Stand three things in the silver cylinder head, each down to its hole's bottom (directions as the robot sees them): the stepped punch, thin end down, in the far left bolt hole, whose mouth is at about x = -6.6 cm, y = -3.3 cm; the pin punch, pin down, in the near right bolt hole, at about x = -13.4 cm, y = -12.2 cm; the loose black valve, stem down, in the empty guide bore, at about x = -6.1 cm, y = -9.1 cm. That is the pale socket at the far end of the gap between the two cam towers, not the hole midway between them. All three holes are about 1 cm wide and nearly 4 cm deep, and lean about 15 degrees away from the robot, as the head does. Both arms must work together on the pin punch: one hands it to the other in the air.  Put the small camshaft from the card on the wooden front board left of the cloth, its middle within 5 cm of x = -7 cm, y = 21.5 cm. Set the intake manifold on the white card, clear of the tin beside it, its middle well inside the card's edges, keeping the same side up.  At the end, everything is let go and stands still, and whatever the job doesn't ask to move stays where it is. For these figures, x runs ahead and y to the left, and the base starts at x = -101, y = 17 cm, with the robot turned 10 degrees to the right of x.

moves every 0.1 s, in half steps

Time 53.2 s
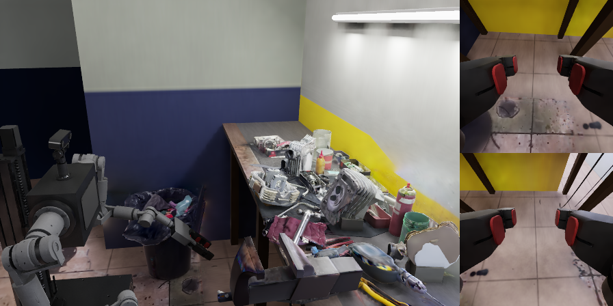C520 R489818507573568505510498400106e343758484 L465835720574567510514499401106e314759706 E500515

E500667
R494506499 L496502500 E500667
R494506499 L496502500 E500621
R496504500 E500551
R496504500 E500510
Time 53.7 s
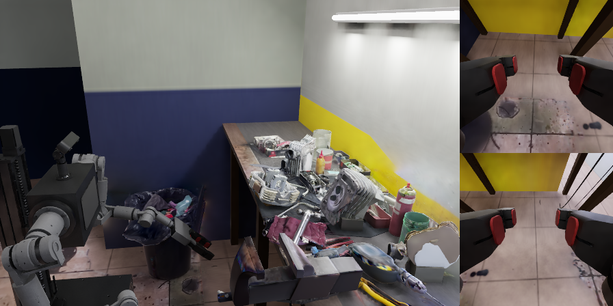C520 R489817507574568505510498400106e343758484 L465835720574567510514499401106e314759706 E500545

R498506500 L496502500
R498504500
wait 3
R502498496e500500496
R507492489500500496500e498498486
R513484479503502492500e491496473
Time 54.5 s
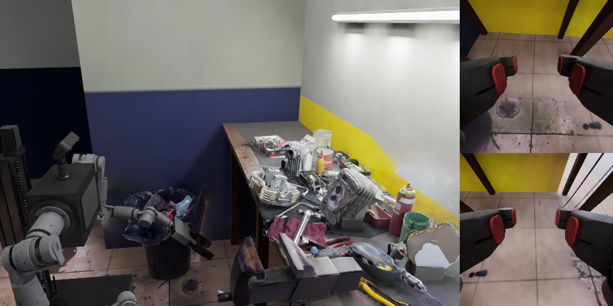C520 R490817505575566505509498400106e342757482 L465835720574567510514499401106e314759706 E500545

R518474472505502491500e491492459
R521464464505502489500e488488446
R521456460506500485500e486482434
R521448460508498483500e481474423
R519440462510496483500e482466415
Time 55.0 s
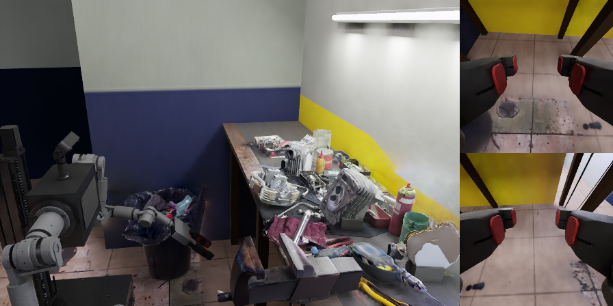C520 R496805496583556510509503400106e338752465 L465835720574567510514499401106e314759706 E500545

R514432471514494484500e481456411
R504426480516492484500e479446407
R495422489516490486500e480434405
R484422502518486488500e481422407
R472420517519482492500e483410409
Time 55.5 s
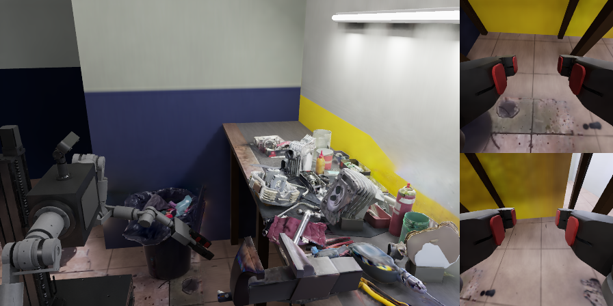C520 R495784494587542526521517404106e333735441 L465835720574567510514499401106e314759706 E500545

R460422529523480497500e486400414
R448424542524478501500e489390422
R435428550526476505500e494380431
R422430557527476509500e499374441
R411436566526474515500e506370454
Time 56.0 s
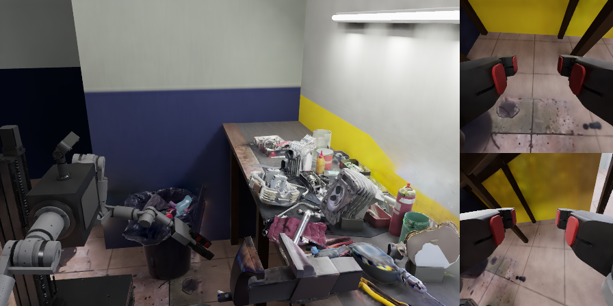C520 R477764507577535553538541417106e332704423 L465835720574567510514499401106e314759706 E500545

R405440567528476520500e514366467
R399440568525476523500e521366480
R399442566525478527500e525370493
R397444564525478529500e532376504
R400446560524480533500e535382514
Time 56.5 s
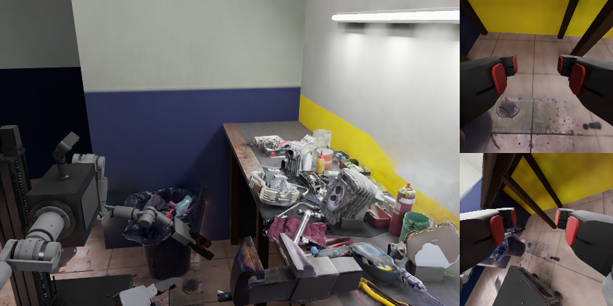C520 R450749526554535577540569440106e338671419 L465835720574567510514499401106e314759706 E500545

R409444551520484533500e536388523
R409450553518484532500e539398531
R420452547518488532500e538410537
R428452542516490532500e538420539
R437456537513492528500e534432538
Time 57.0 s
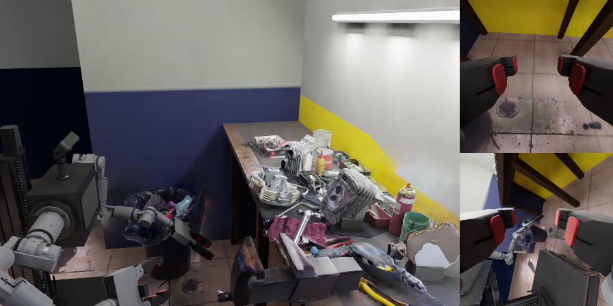C520 R430736537535535587524586456106e347647427 L465835720574567510514499401106e314759706 E500545

R448462532511492524500e530444538
R458468527509494521500e528456534
R467474522508496519500e521466529
R476482515504496513500e516476520
R487490508503498506500e509486511
